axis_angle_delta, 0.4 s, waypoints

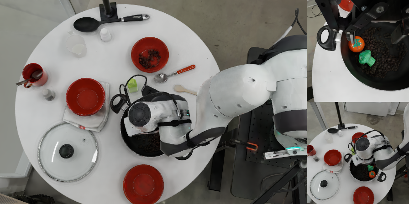R 493 70 159, -19 -9 -98, 93 -33 -15, 77. Camera 500 254 1437, 3 -21 -98, -98 -18 1

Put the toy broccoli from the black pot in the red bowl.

position: 0.7 -0.6 -1.6; rotation: -0.04 0.47 -0.88 6.5; gripper: 7.6
